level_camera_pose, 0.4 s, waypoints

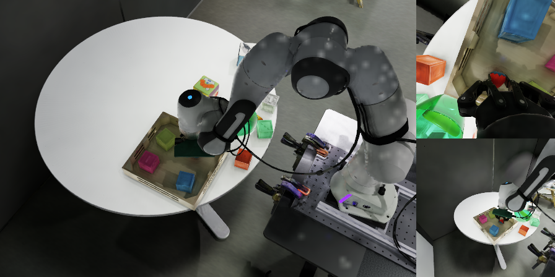R -58 1217 644, 1 100 0, -100 1 2, 39. Camera 1240, -1 87 50, 100 1 0
R486804411501600500400501502039

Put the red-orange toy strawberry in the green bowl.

R485803411500600499400501502000
